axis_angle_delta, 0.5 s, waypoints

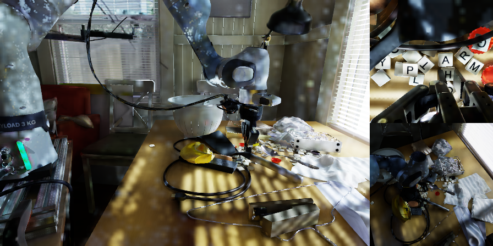R 673 -87 14, 0 0 -100, 41 91 0, 17. Camera 151 -671 315, 40 88 -27, 91 -42 1

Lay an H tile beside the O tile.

position: -0.6 0.1 5.4; rotation: -0.02 0.18 0.98 0.7; gripper: 0.0
